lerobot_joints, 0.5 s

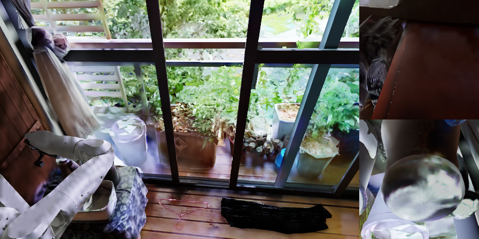R joints -77 -11 93 85 31 -1 83, 587 144 619, 30 -7 -95, 24 97 1, 89. L joints 55 120 -40 -154 18 -46 81, 196 319 845, -2 1 -100, -5 100 1, 89. Camera -262 -742 1707, 73 13 -67, 12 -99 -7
{"right_j1.pos": -76.7, "right_j2.pos": -10.8, "right_j3.pos": 93.2, "right_j4.pos": 85.2, "right_j5.pos": 31.3, "right_j6.pos": -0.6, "right_j7.pos": 82.8, "right_grip.pos": 99, "left_j1.pos": 54.8, "left_j2.pos": 120.2, "left_j3.pos": -40.2, "left_j4.pos": -154.0, "left_j5.pos": 17.7, "left_j6.pos": -46.1, "left_j7.pos": 81.0, "left_grip.pos": 99}

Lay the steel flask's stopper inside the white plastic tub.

{"right_j1.pos": -75.3, "right_j2.pos": -10.0, "right_j3.pos": 93.6, "right_j4.pos": 83.2, "right_j5.pos": 32.6, "right_j6.pos": 0.4, "right_j7.pos": 81.8, "right_grip.pos": 100, "left_j1.pos": 54.8, "left_j2.pos": 120.2, "left_j3.pos": -40.2, "left_j4.pos": -154.0, "left_j5.pos": 17.7, "left_j6.pos": -46.1, "left_j7.pos": 81.0, "left_grip.pos": 99}
